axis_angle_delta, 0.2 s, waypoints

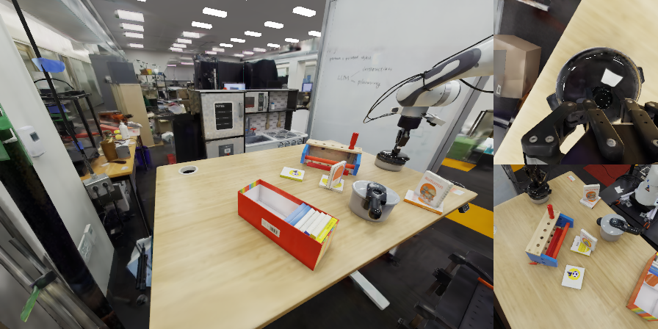R 545 -420 101, -1 -2 -100, -44 90 -1, 30. Camera 241 647 406, 77 -46 -45, -50 -86 2

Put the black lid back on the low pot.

position: 0.6 -0.1 -0.3; rotation: 0.82 -0.33 0.46 1.6; gripper: 0.0
